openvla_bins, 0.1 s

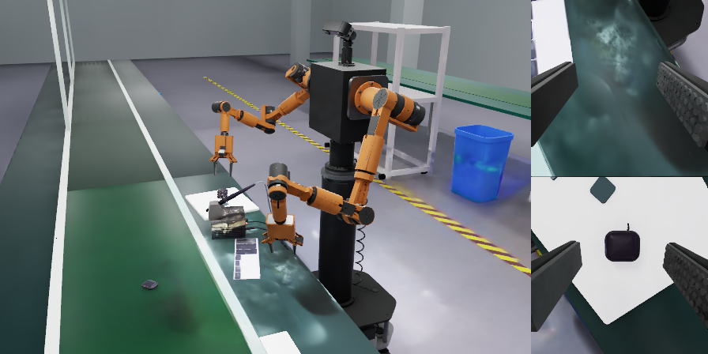R -205 -9 2323, -5 99 9, -98 -6 16, 66. L 59 240 1587, 8 60 79, 99 5 -14, 65. Camera 912, 0 -94 -34

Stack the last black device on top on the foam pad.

129 129 129 128 128 128 235 128 128 128 128 128 128 234
